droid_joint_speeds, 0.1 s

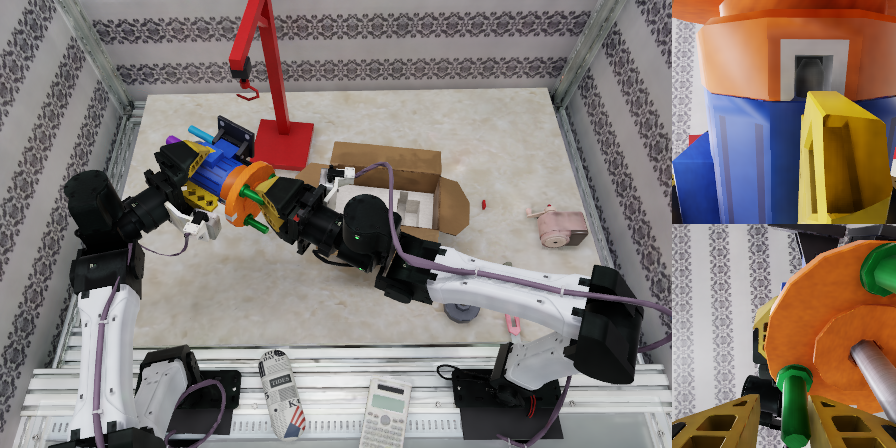R joints 65 82 63 20 6 97, 212 121 364, 51 86 2, -8 7 -99, 23. L joints 14 48 46 -10 53 100, 284 226 329, 74 -66 -14, -10 10 -99, 86. Camera -169 3 956, 49 2 -87, 0 -100 -2

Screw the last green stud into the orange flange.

[0.03, -0.20, -0.17, -0.04, 0.03, 0.00, 0.75, 0.08, -0.02, -0.01, -0.03, -0.04, 0.03, 0.51]
